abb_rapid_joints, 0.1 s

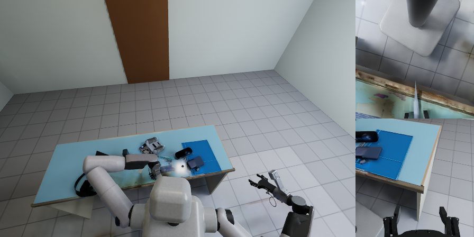R joints -75 48 83 -95 47 19 73, 257 -529 162, 69 42 -59, 50 -87 -3, 70. L joints -115 46 129 -125 -10 14 -63, 285 140 21, 0 0 -100, -54 84 0, 26. Camera -94 2 1147, 65 0 -76, 3 -100 3
T_ROB_R: MoveAbsJ [-75.2,48.3,83.1,-95.4,47.3,18.8,73.0], vmax, fine, tool0;
T_ROB_R: g_MoveTo 70.4;
T_ROB_L: MoveAbsJ [-114.5,45.7,128.7,-125.4,-10.4,13.9,-63.2], vmax, fine, tool0;
T_ROB_L: g_MoveTo 26.2;

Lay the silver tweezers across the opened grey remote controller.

T_ROB_L: MoveAbsJ [-114.0,45.4,129.0,-125.4,-10.0,14.1,-62.7], vmax, fine, tool0;
T_ROB_L: g_MoveTo 25.0;
